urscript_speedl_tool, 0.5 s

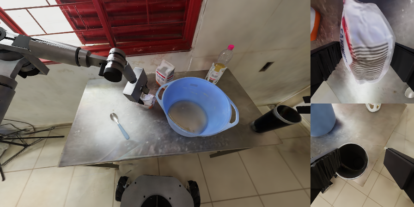R 587 362 220, -37 82 43, 80 5 60, 72. L -77 486 363, 17 97 17, -33 22 -92, 72. Base. Head 3 57. Camera 579, -2 84 54, 100 2 0

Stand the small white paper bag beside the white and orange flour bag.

speedl(in_tool([0.000, 0.000, 0.000, 0.00, 0.00, 0.00]), a=5) # right
rq_move(0) # right
speedl(in_tool([-0.001, 0.001, 0.003, 0.01, 0.00, -0.01]), a=5) # left
rq_move(188) # left
set_base([0.000, 0.000, 0.000])
set_head([0.00, 0.00])
